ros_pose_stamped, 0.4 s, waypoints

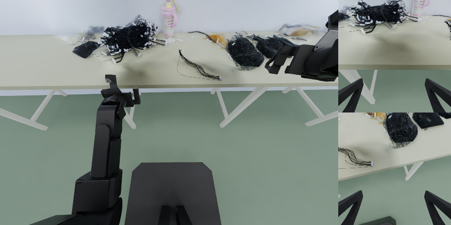R 512 -347 216, 71 -17 -68, -24 -97 0, 99. L 559 218 61, 94 -1 -33, -1 -100 3, 99. Base. Camera 218 24 437, 50 0 -86, -1 -100 0
right_pose: {position: {x: 0.5120, y: -0.3465, z: 0.2157}, orientation: {x: 0.911, y: -0.109, z: 0.395, w: 0.046}}
right_gripper: {position: 0.0993}
left_pose: {position: {x: 0.5588, y: 0.2183, z: 0.0615}, orientation: {x: 0.817, y: 0.006, z: 0.577, w: 0.013}}
left_gripper: {position: 0.0990}
base: {forward: 0.0000, left: 0.0000, turn_left: 0.000}

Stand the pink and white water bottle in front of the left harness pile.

base: {forward: 0.0188, left: -0.0059, turn_left: 0.026}
